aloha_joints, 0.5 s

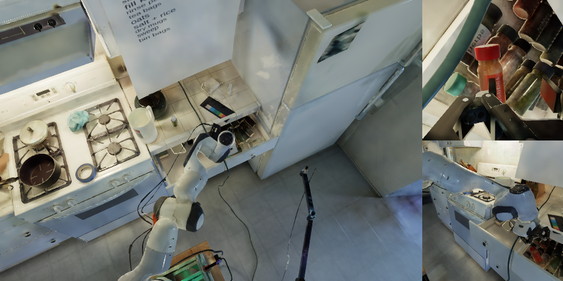R joints -43 65 -10 -55 27 145 75, 593 -664 -36, 38 -25 -89, 58 -68 44, 56. Camera -61 -250 1436, 42 -20 -89, -43 -90 0
[-0.757, 1.140, -0.182, -0.959, 0.468, 2.529, 1.301, 0.64]

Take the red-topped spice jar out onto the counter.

[-0.775, 1.198, -0.158, -0.910, 0.475, 2.570, 1.270, 0.64]
